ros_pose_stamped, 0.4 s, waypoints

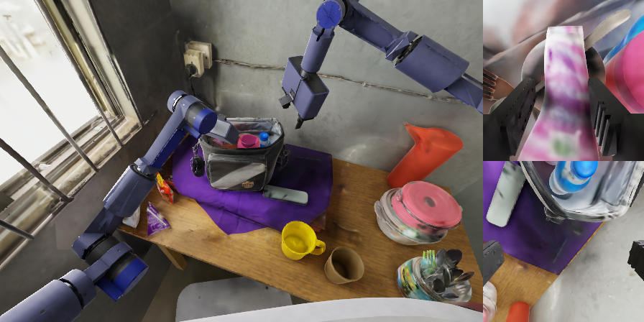R 558 -234 370, 18 3 -98, 97 19 18, 81. L 588 -16 276, 48 -32 -82, -56 -83 0, 31. Base. Head -8 50. Camera 47 -10 769, 65 -8 -76, -12 -99 1
right_pose: {position: {x: 0.5584, y: -0.2342, z: 0.3699}, orientation: {x: 0.634, y: 0.768, z: 0.067, w: 0.059}}
right_gripper: {position: 0.0812}
left_pose: {position: {x: 0.5884, y: -0.0158, z: 0.2761}, orientation: {x: 0.912, y: -0.277, z: 0.291, w: 0.088}}
left_gripper: {position: 0.0314}
base: {forward: 0.0000, left: 0.0000, turn_left: 0.000}
head: {pan: -0.140, tilt: 0.873}

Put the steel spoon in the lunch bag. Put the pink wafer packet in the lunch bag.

right_pose: {position: {x: 0.5585, y: -0.2343, z: 0.3699}, orientation: {x: 0.632, y: 0.770, z: 0.065, w: 0.058}}
right_gripper: {position: 0.0818}
left_pose: {position: {x: 0.5883, y: -0.0157, z: 0.2737}, orientation: {x: 0.912, y: -0.277, z: 0.291, w: 0.089}}
left_gripper: {position: 0.0464}
head: {pan: -0.139, tilt: 0.871}
